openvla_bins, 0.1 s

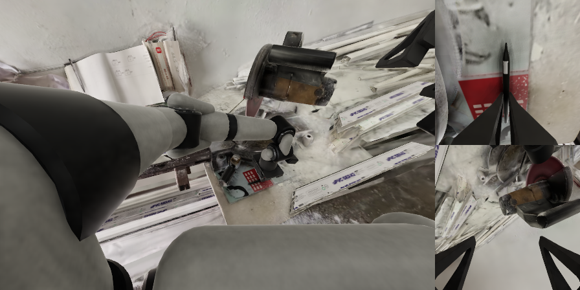R 307 -112 265, -1 -12 99, -88 -48 -7, 89. L 172 127 622, 2 70 72, 30 68 -67, 8. Base. Camera 468, -1 -70 -72

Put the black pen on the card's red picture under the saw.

128 128 128 128 128 128 254 128 128 128 128 128 128 133 128 128 128
